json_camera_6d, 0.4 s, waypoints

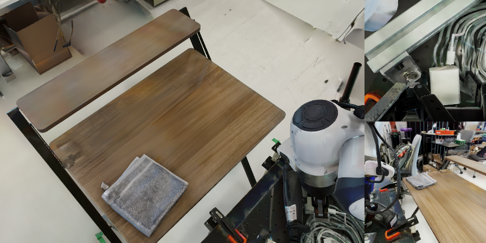R 337 204 745, 34 62 71, -21 78 -58, 54. Camera 810, 0 -57 -82
{"arm": {"position": [0.337, 0.204, 0.745], "rotation": [0.915, -0.053, -0.399, -0.209, 0.784, -0.584], "gripper": 0.054}}

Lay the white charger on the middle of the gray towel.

{"arm": {"position": [0.335, 0.205, 0.748], "rotation": [0.912, -0.047, -0.408, -0.221, 0.782, -0.583], "gripper": 0.054}}
